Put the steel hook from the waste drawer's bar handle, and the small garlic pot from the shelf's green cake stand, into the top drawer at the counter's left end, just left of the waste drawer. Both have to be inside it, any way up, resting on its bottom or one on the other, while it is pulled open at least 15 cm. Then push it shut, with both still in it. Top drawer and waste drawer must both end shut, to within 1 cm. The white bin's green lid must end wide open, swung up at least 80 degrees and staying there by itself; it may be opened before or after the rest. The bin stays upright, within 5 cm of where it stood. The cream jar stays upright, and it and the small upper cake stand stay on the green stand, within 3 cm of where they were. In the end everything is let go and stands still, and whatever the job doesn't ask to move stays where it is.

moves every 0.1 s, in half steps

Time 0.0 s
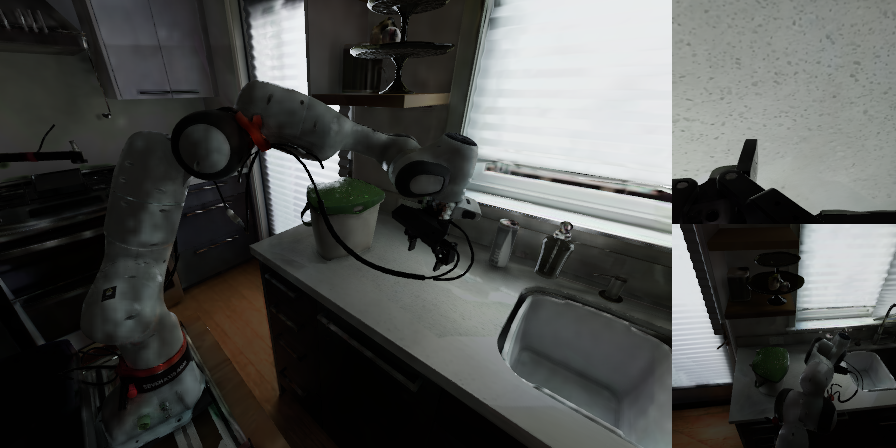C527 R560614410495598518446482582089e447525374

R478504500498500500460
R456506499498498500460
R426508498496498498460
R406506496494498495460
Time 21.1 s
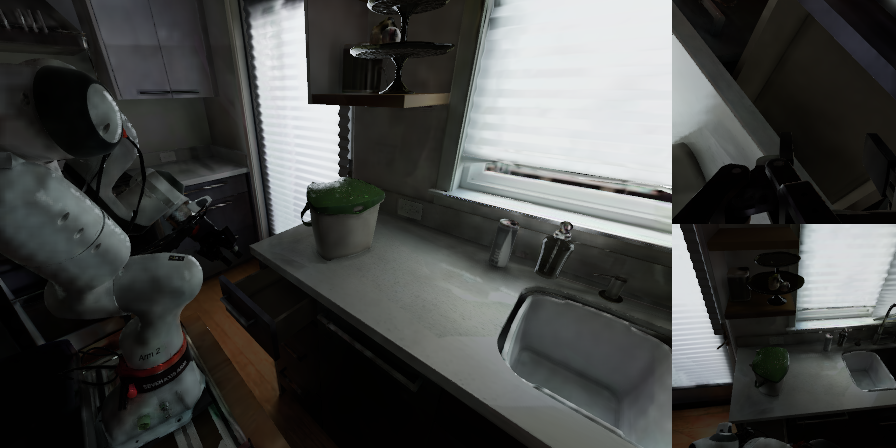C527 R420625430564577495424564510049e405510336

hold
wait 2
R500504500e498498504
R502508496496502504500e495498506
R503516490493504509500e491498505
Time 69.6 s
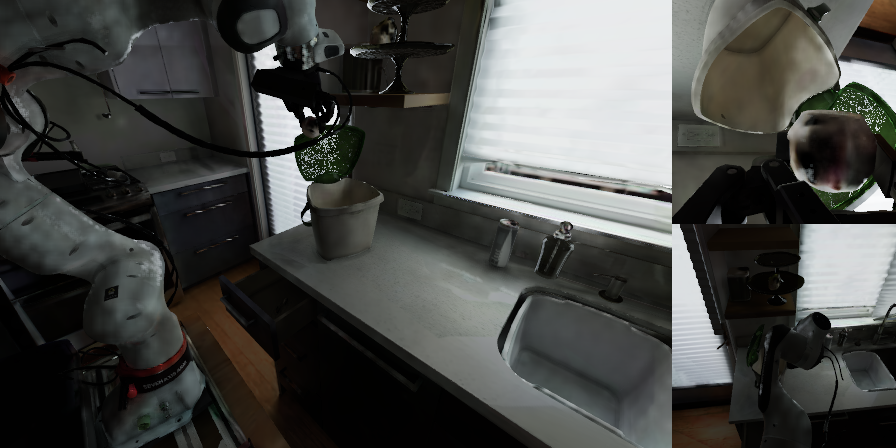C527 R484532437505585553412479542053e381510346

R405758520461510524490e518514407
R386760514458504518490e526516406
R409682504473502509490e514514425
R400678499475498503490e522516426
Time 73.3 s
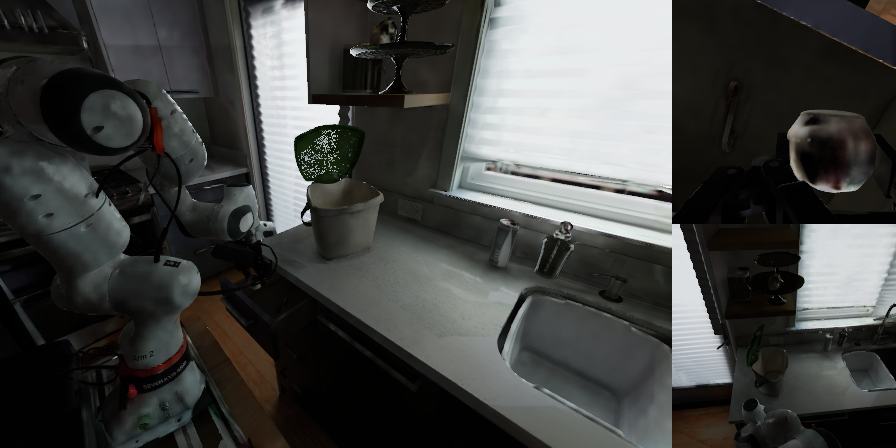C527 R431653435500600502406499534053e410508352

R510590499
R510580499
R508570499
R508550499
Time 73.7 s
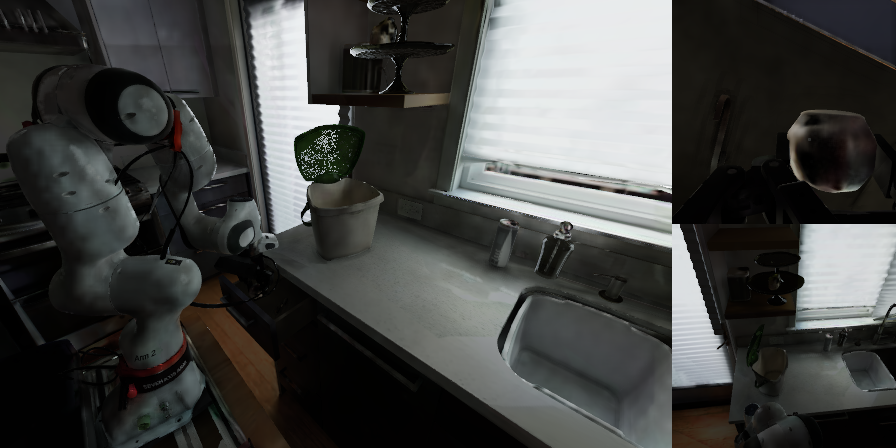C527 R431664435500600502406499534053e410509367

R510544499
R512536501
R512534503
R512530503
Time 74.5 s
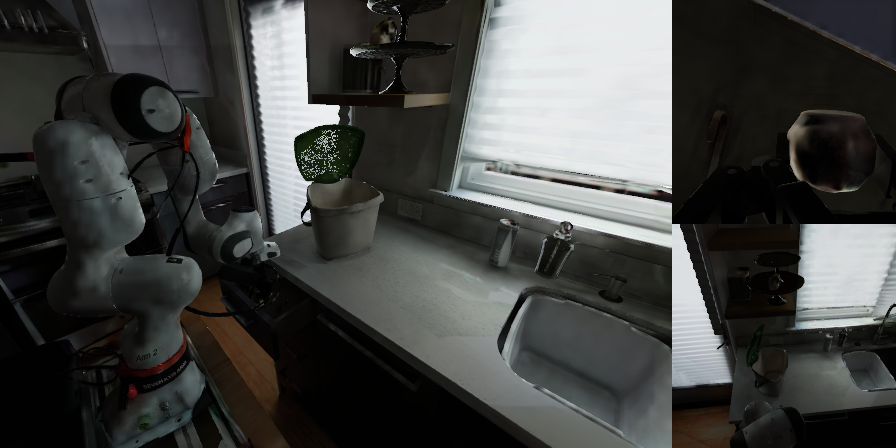C527 R432671435499600502406499534053e408511378

R508524505
R508518505
R508514505
R508510505
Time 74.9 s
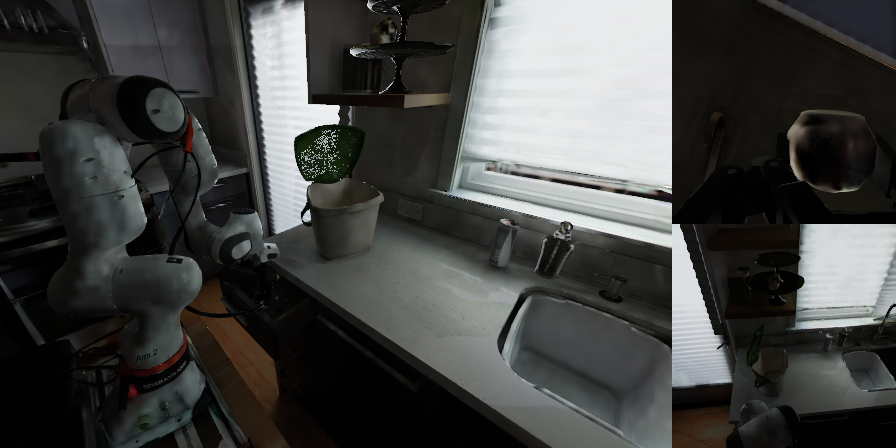C527 R432672435500600501406500534053e407511381

R506510503
R506508503
R506508503
R508506501
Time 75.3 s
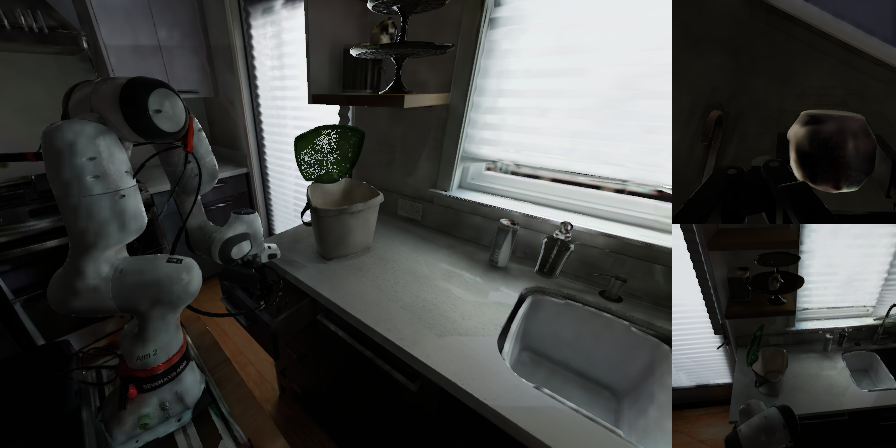C527 R432673435500600501406500533053e407512382

R506504501
hold
hold
hold
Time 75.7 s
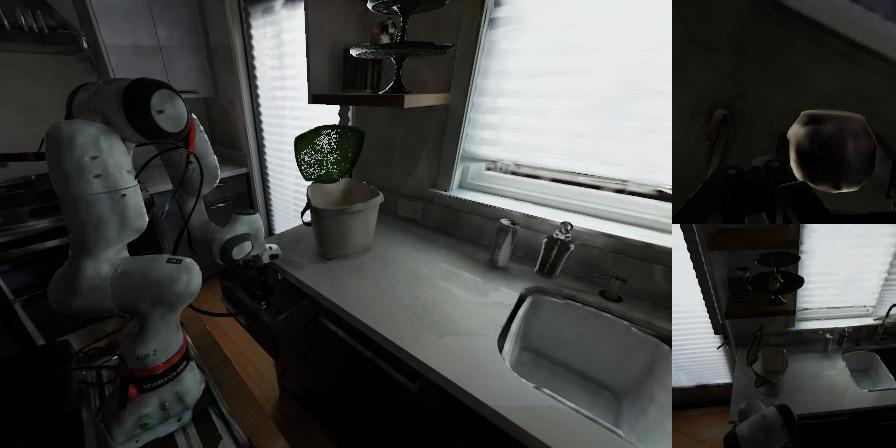C527 R433674435500600500406500533053e407512384

hold
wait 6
R498498500500500500523
R498498500500500500523
R498498500500500500523
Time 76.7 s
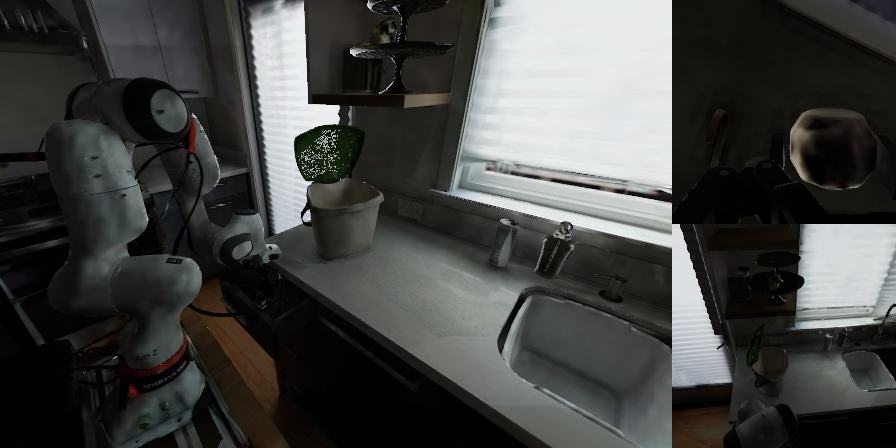C527 R433674435500600500406500533063e407512384

R498498500500500500516
R498498500500500500508
hold
hold
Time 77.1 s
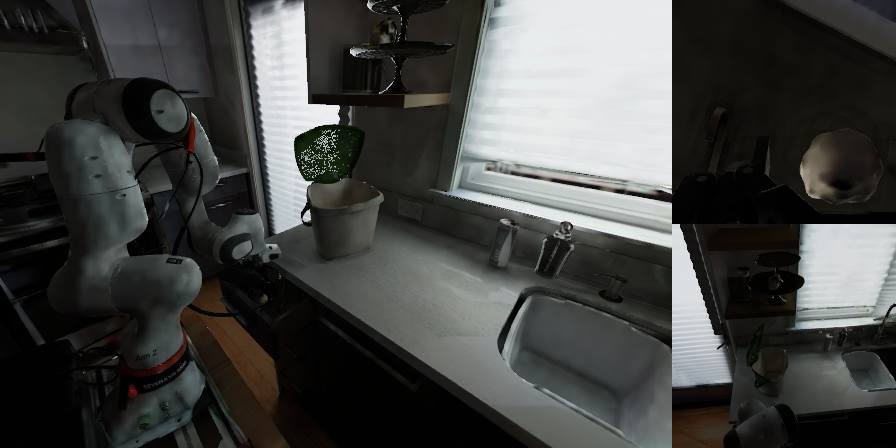C527 R433673436500600500406500533076e407512383

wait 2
R498500496
R498500496
R498500496
R498468496
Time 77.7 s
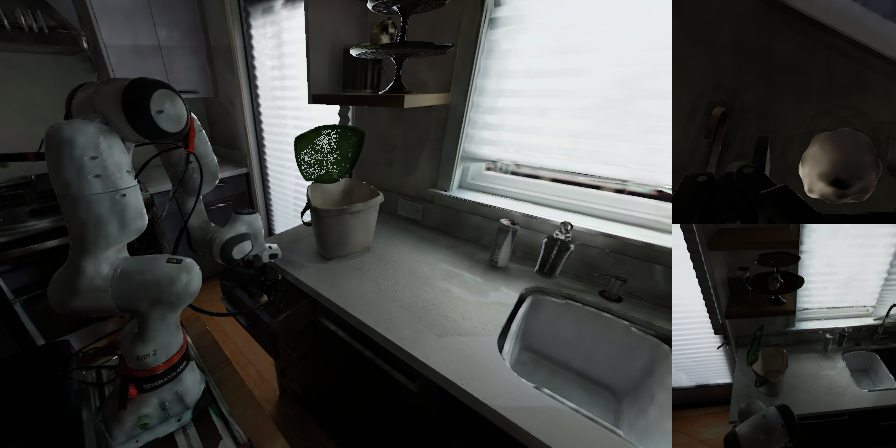C527 R433673436501600500405501533076e407512382

R498434496
R496390496
R492356495502504504500
R492352497503504506500
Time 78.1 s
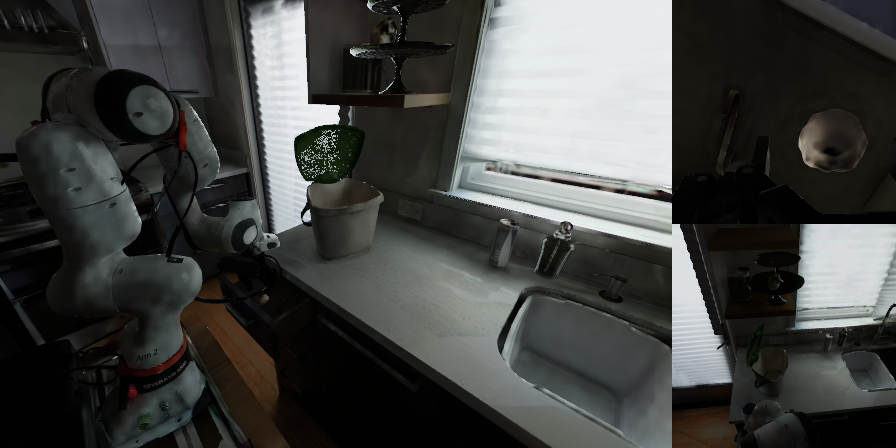C527 R433661436502600498405502532076e410509366

R496358496504504504500
R499388494
R501418494
R503452494
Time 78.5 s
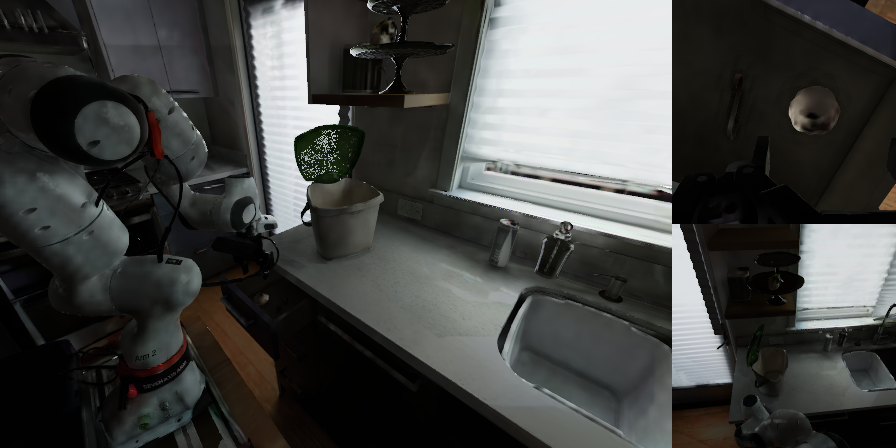C527 R432645436499600502406499533076e412509344

R505476494
R507490495
R507496495
R508498497
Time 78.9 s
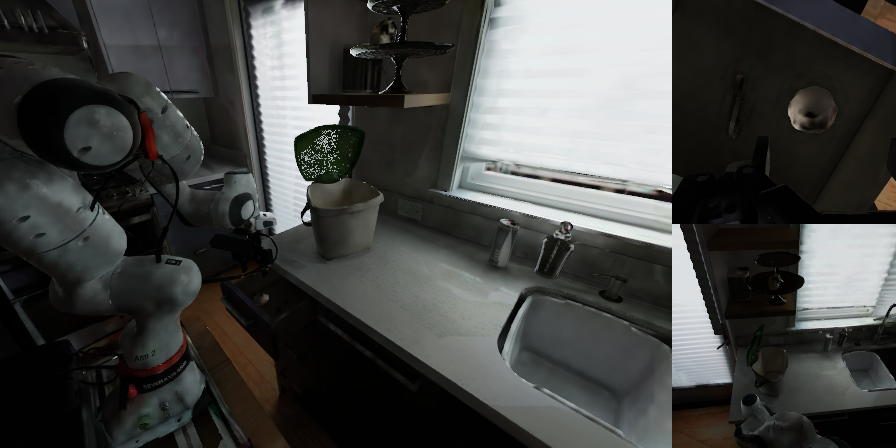C527 R432643435500600501406499533076e412510340

R508498501
R506498503
R506500503
R504500502
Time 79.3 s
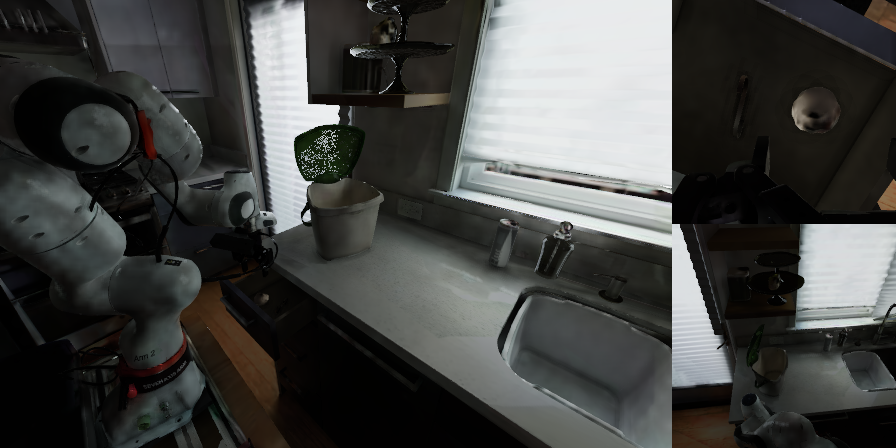C527 R432643435500600500406500534076e411510340

hold
hold
hold
hold
hold
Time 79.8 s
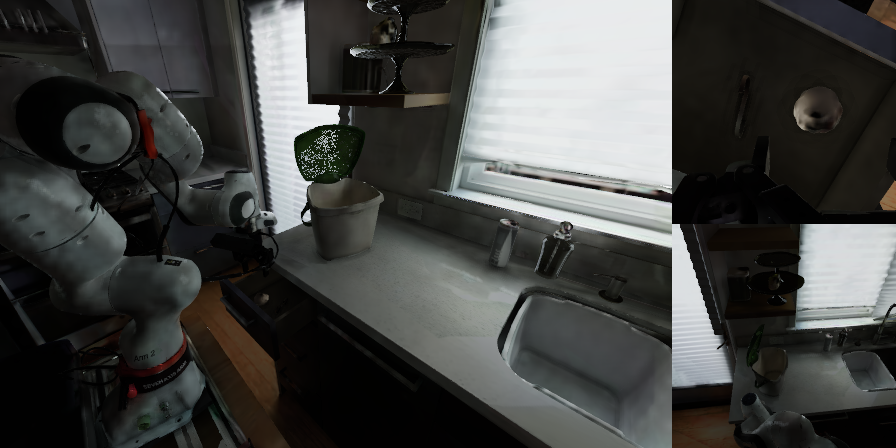C527 R433643435500600500406501534076e411509341

hold
hold
hold
hold
R488498497499498492460
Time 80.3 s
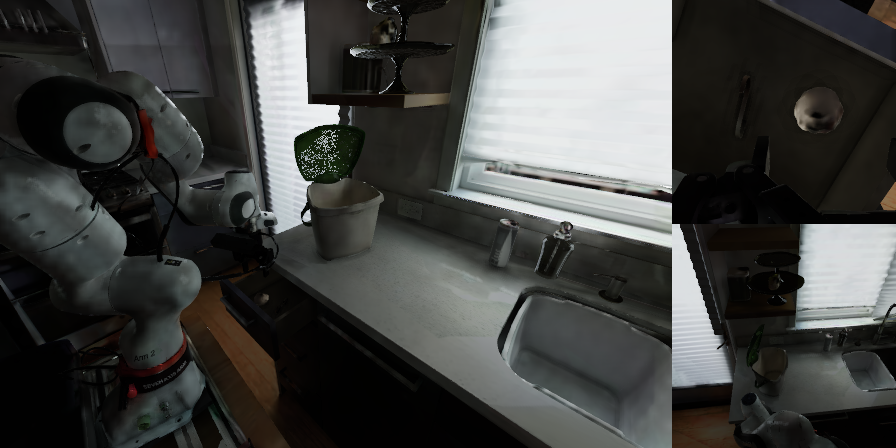C527 R433643435501600499406501534074e411509341

R477496491498498484460
R460492482495500469460
R447492468492502459460
R440488459491502453460
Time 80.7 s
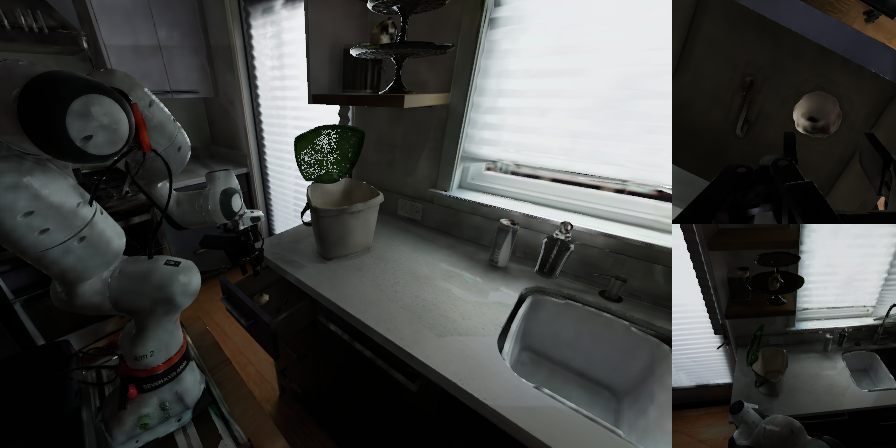C527 R427643434516599495407516532040e407509342

R438484455493502449460
R442480456494502447465
R444480456494502447474
R444482458494500447484
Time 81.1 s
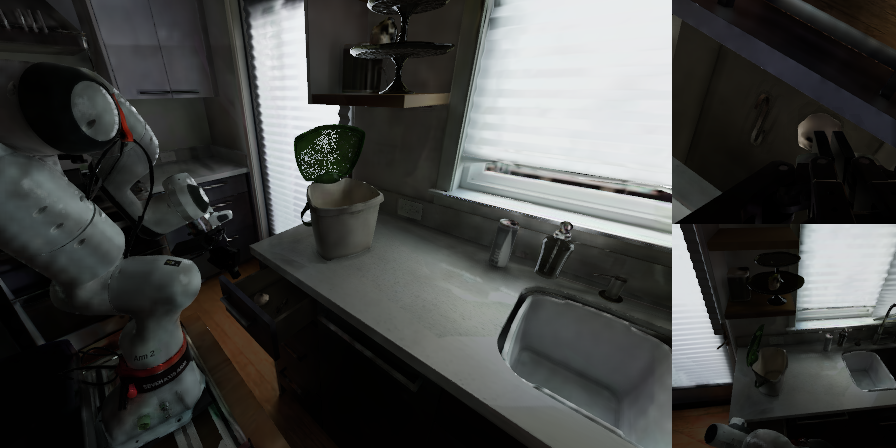C527 R417640429541591490415542530004e401509341

R446484460494500447493
R452492465494500447500
R455498469492500447500
R456522463493500457500
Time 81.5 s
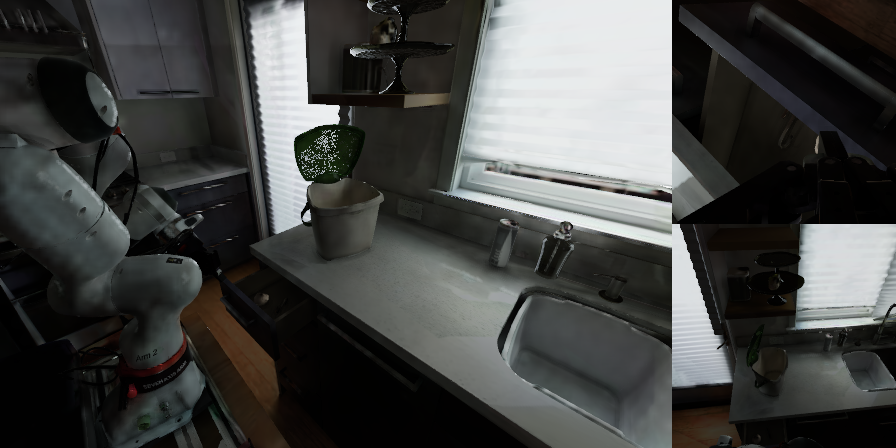C527 R410638422563576488428564528000e397508345

R454544457493502469500
R464548460494502479500
R476562459495502487500
R484570458497502494500
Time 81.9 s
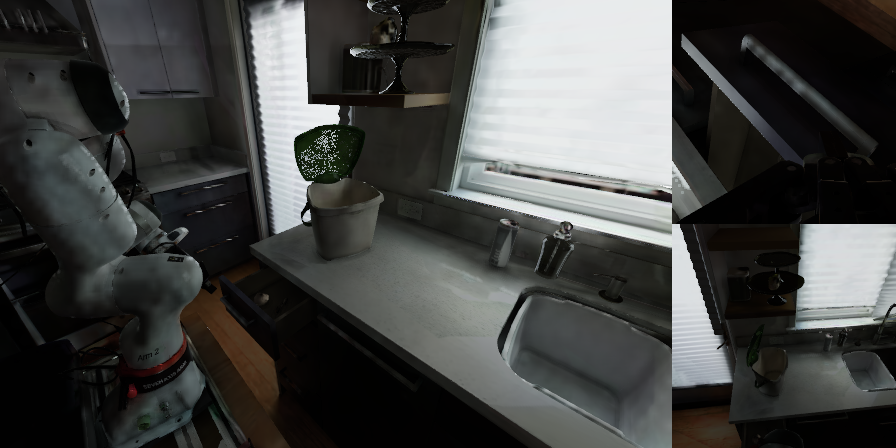C527 R404645416571569486436572527000e393508357

R489580457
R495594469
R503606476
R517588496
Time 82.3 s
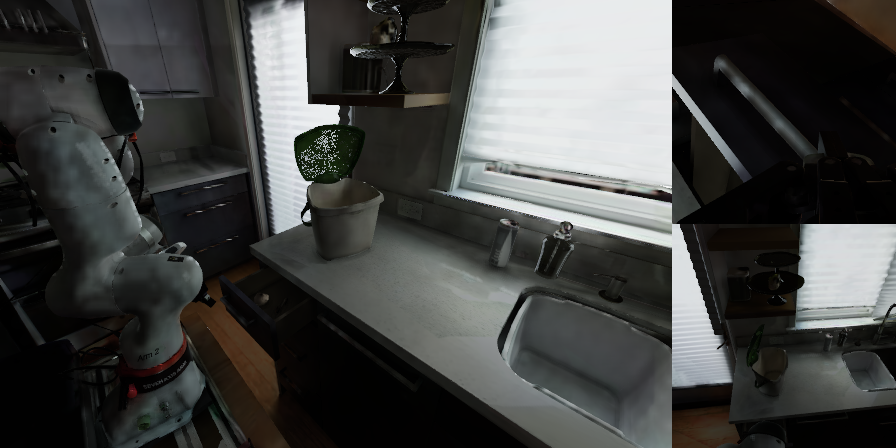C527 R404656413573567487437573526000e391509369

R529568511
R541544531498504504500
R547526547500504504500
R556516558500504504500
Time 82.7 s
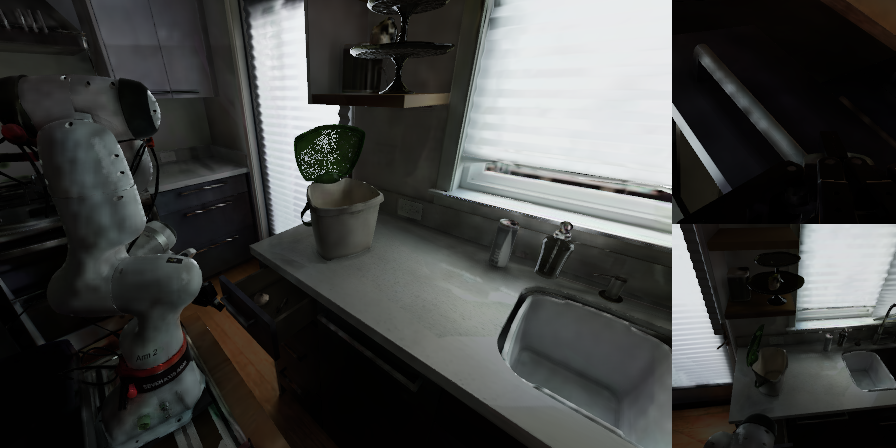C527 R409662416573567486438574526000e391511380

R561512565
R560508563
R567506570
R571504572
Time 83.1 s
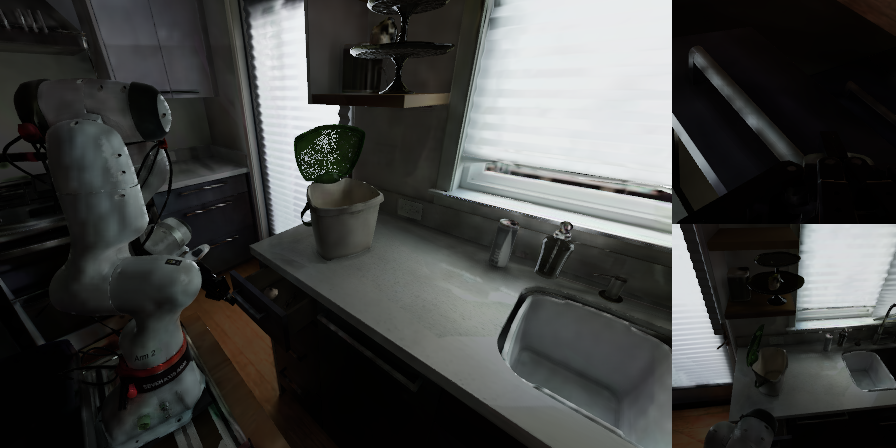C527 R417662424573567485438574528000e394512384

R562504563
R567504568
R571504570
R564504563
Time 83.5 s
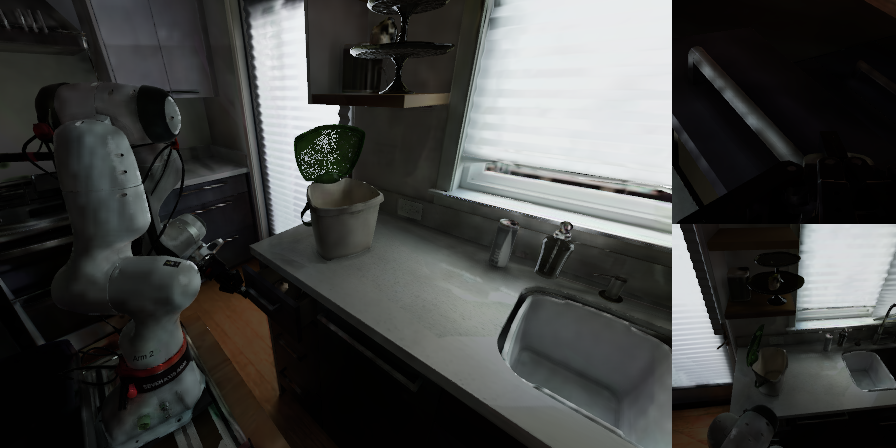C527 R425662433573567485438573528000e397514388

R564504561
R558504557
R553504550
R542504539
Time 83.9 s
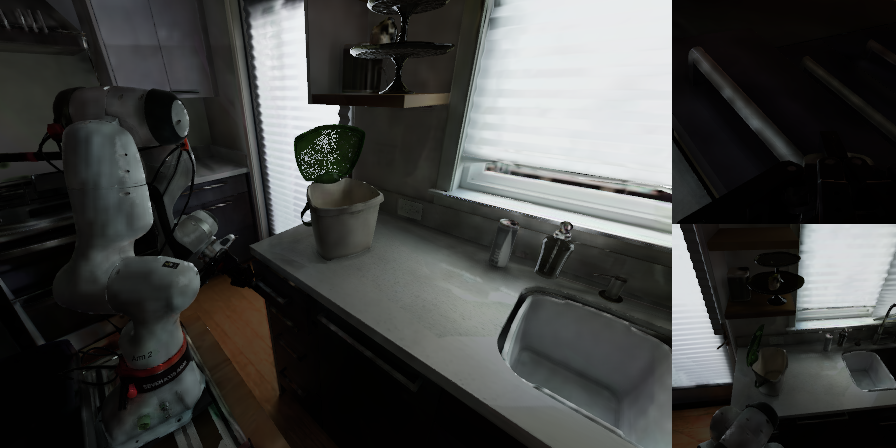C527 R432662440573567484438574528000e399515392

R537504532
R533504528
R531504526
R528504523
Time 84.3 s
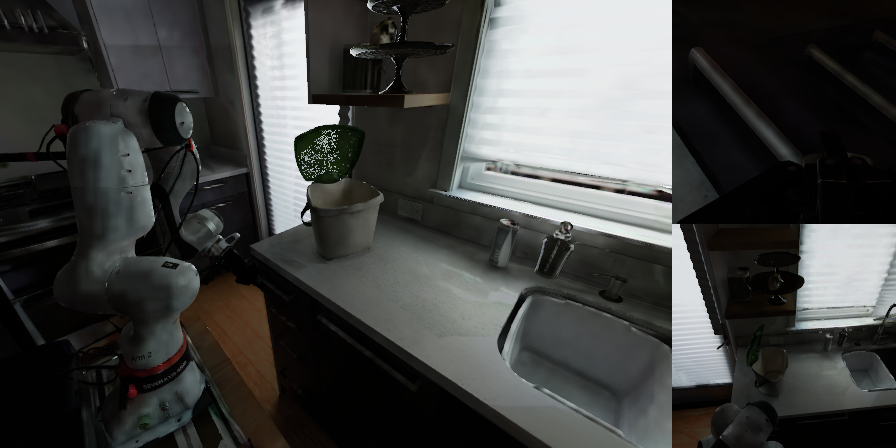C527 R435663443573567484438574528000e400516393

R528504523
R528504523
R528504523500496504500
R528502523500496504500
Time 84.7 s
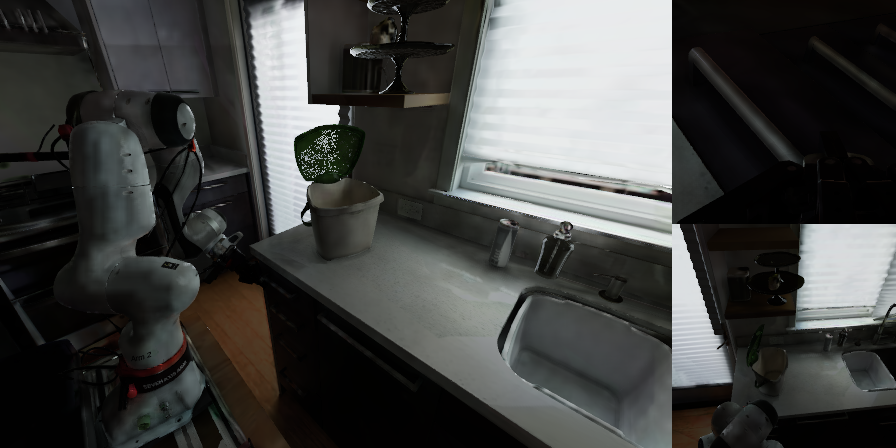C527 R437663445573567484438574528000e401517395

R524502521499496506500
R520502516499496506500
R517502512500496504500
R513502509
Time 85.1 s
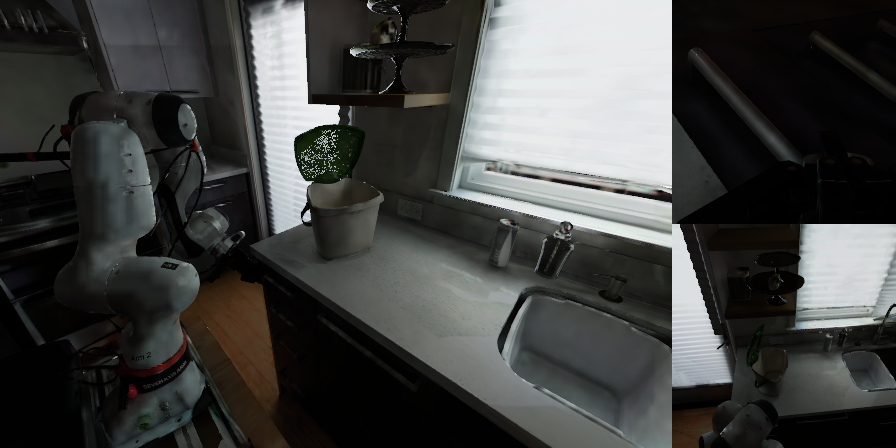C527 R438663446572567484438573528000e401517395

R513502509
R513502509
R511502507
R510500505
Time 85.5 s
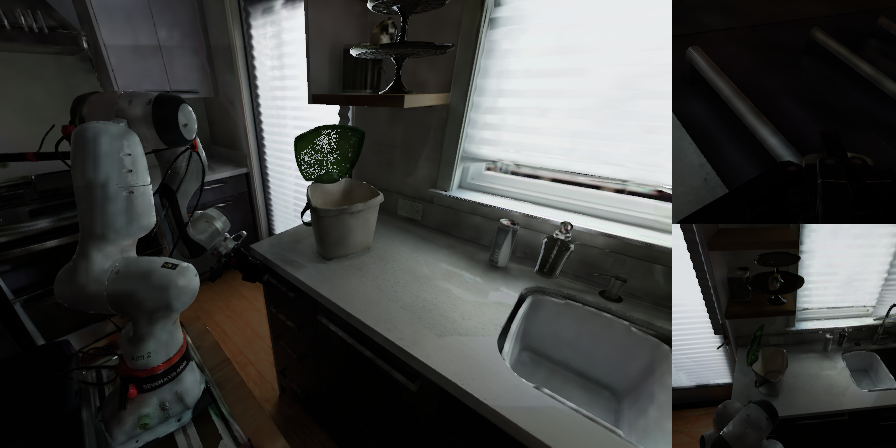C527 R439663447572568485437573527000e401517395

R506500503
R504498502
R502496502
R502496502
R502496502
R502496502
R502496502
R502496502
R502496502
R502496502
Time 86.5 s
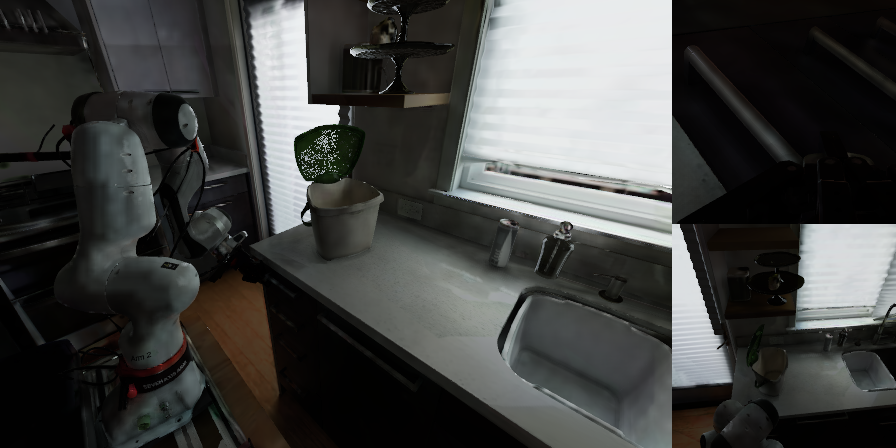C527 R439663447572568485437573527000e402517395

R481488488500500500540
R461480474500500500540
R445448468500500500540
R431416464500502498533
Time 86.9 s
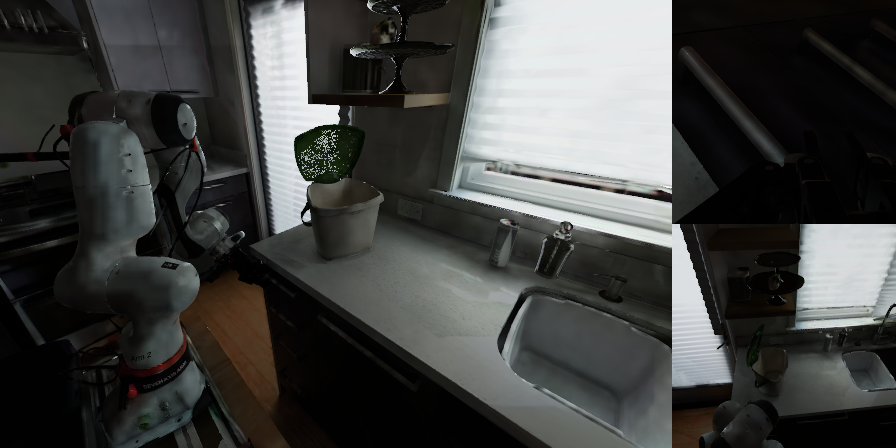C527 R436663447571569486435572526025e401516393

R430394462500502498524
R434384461500502498515
R445404454498504500506
R455426449
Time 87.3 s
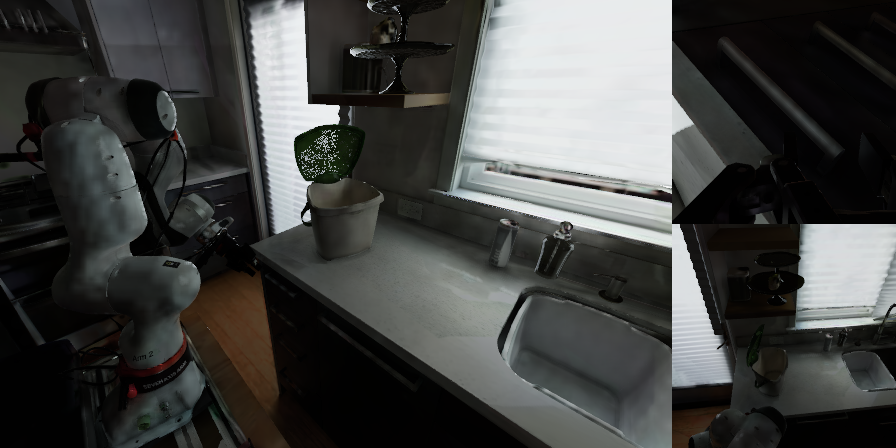C527 R429648448572569488436572527044e398511382

R467458448496506500500
R475480449496506500500
R479496451494506499500
R479502453494506499500
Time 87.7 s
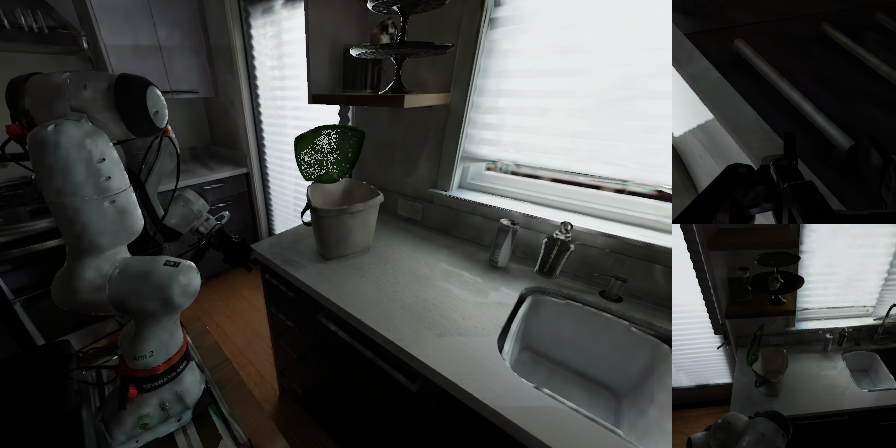C527 R428644447572569489436572527044e398510376

R479502455494506499500
R478500457494506499500
R480498466
R486496476
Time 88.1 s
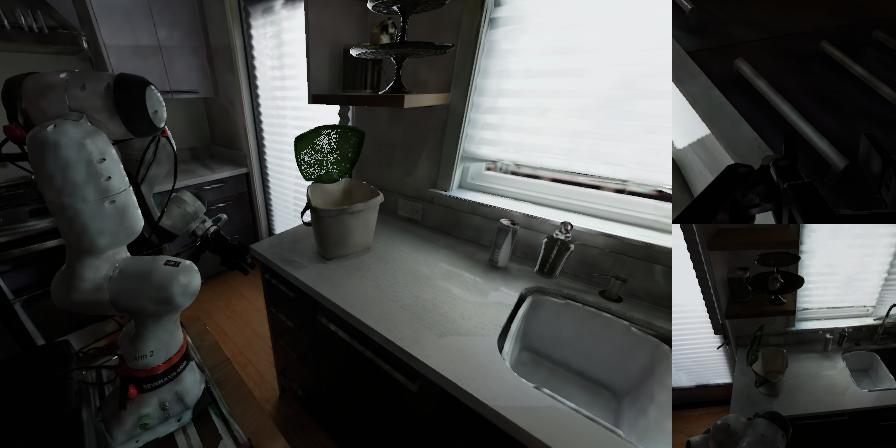C527 R426645443572568485436573526044e397510376

R493496489
R500498496
hold
hold
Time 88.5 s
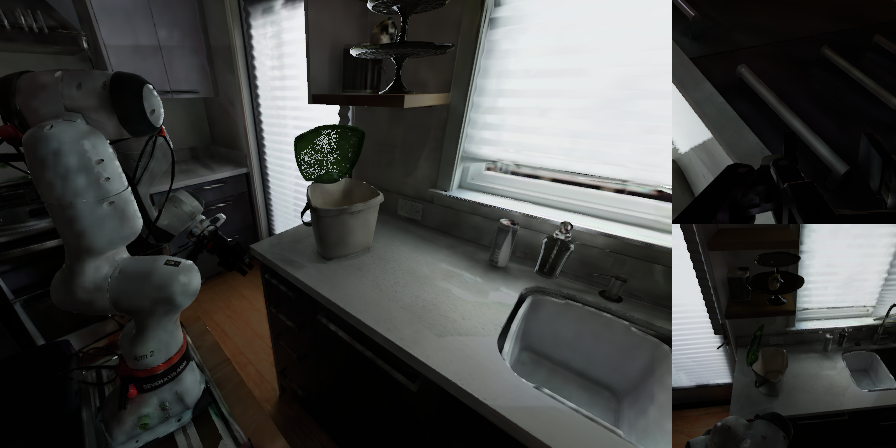C527 R425644442572568485437573526044e397509374

hold
hold
hold
hold
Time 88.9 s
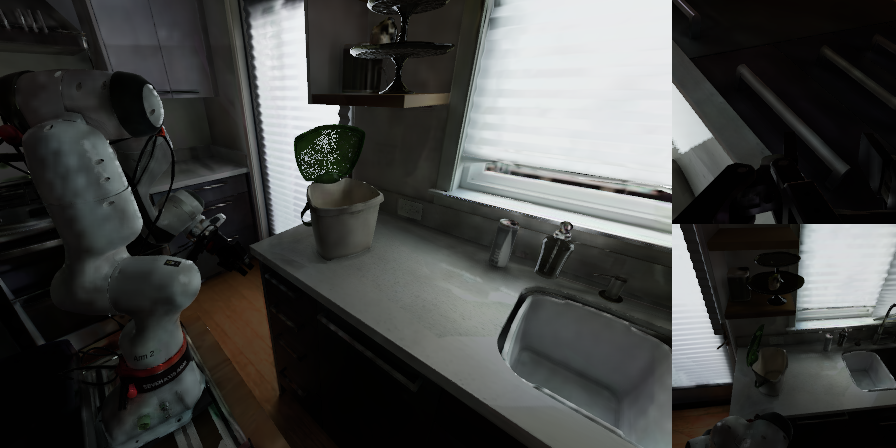C527 R425644442572568485437573526044e397509374

hold
hold
hold
hold
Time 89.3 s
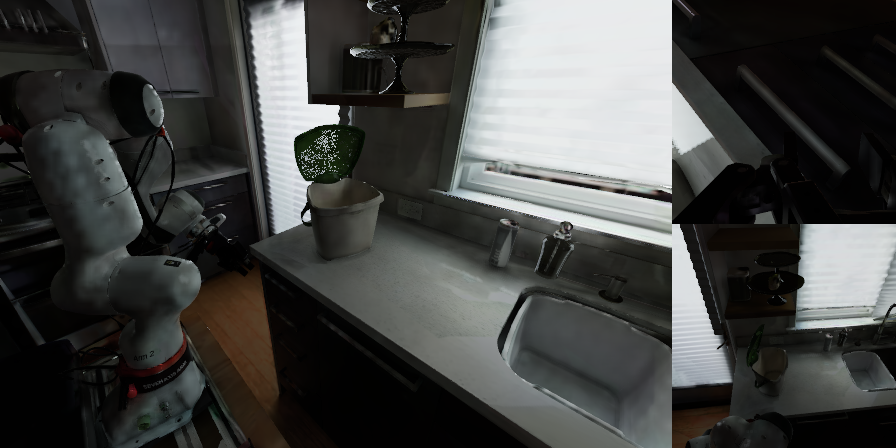C527 R425644442572568485437573527044e397509374

hold
hold
hold
hold
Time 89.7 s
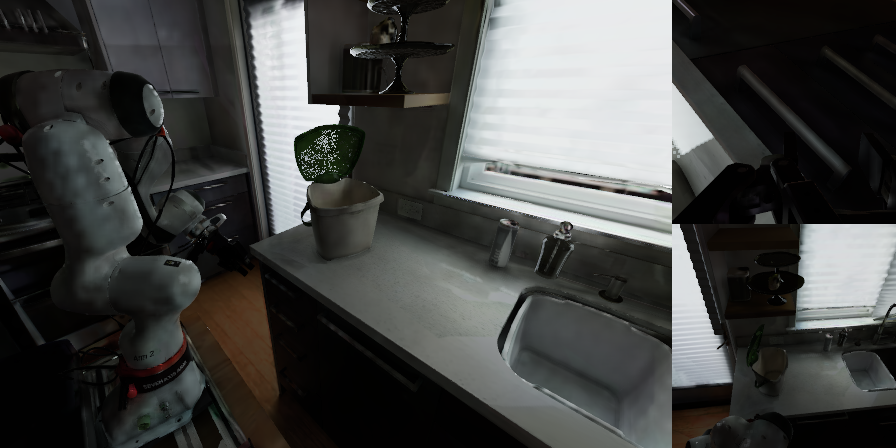C527 R425644442572568485437573527044e397509374

hold
hold
hold
hold
R500500504
done
